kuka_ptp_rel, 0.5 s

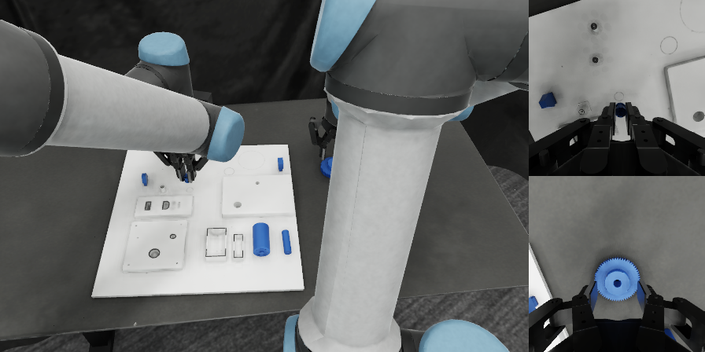R joints -196 -71 117 -136 -90 5, 529 -259 50, 0 0 -100, -36 -93 0, 46. L joints -214 -72 115 -133 -90 -13, 504 72 65, -1 0 -100, -35 -94 0, 12. Camera -130 2 726, 67 -10 -74, -15 -99 0

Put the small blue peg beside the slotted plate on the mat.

R: GRIP(45.7)
L: GRIP(0.1)
